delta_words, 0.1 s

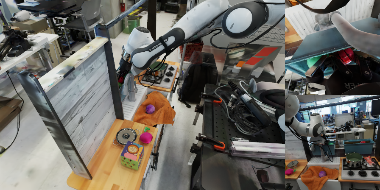R -139 591 804, -41 91 7, -51 -16 -85, 53. Camera 883, 0 66 75, 100 -1 0

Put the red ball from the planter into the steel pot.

R right 1 up 16 near 1 tipaway 0 close 40
